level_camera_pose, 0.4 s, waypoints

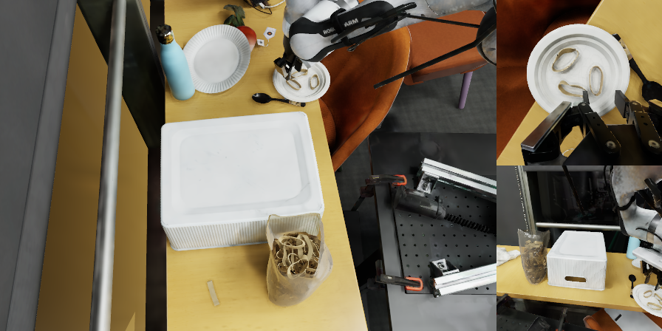R 120 926 760, -2 100 1, -74 0 -67, 43. Camera 985, -1 90 44, 100 1 0
R530731440498600501426500433043

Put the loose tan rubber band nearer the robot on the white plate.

R532707438500600499425500434089
